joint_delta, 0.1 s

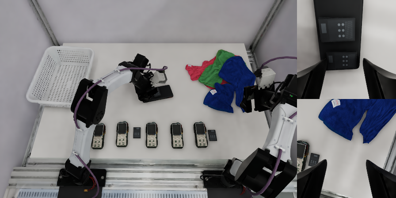R joints -32 69 63 -52 -31 -38, 272 -391 189, 66 20 -72, 27 -96 -2, 70. L joints -29 127 98 -42 22 44, 401 40 32, 10 -49 -87, -97 -23 2, 64. Camera -171 11 964, 50 2 -86, 1 -100 -1

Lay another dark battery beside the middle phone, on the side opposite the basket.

R500500500500500500501 L500500500500500500480
